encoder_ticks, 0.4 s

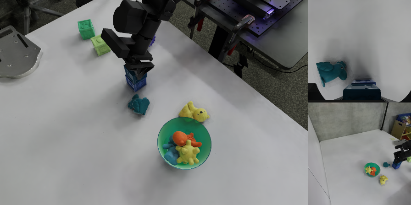R joints -8 142 102 -16 -2 -2, 549 -75 85, 56 -4 -83, -9 -100 -1, 49. Camera 756 258 627, -29 -34 -89, -75 66 -1
1954,3659,3208,1863,2022,2021,49

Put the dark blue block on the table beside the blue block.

1860,3638,3288,1776,1973,1941,38
